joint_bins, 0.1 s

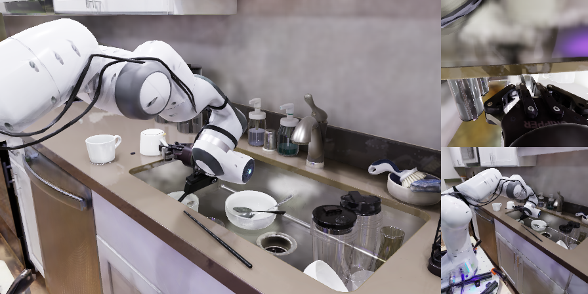R joints 10 66 6 -71 88 100 -135, 650 425 27, -12 99 -3, -99 -12 3, 17. Camera 17 -544 436, 63 70 -34, 74 -67 0

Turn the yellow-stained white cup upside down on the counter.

128 129 128 129 128 128 128 0
